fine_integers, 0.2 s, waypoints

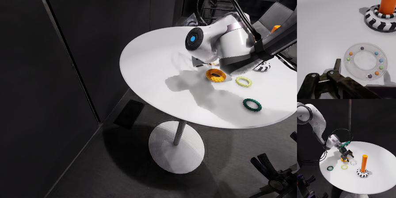R 655 -71 38, 11 -84 -53, -99 -13 -1, 88. Camera 285 530 415, 62 -30 -73, -43 -90 1
65473,-7113,3780,17227,-15259,9634,8756

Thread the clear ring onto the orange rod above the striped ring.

65565,-6993,3661,17237,-15264,9574,8718
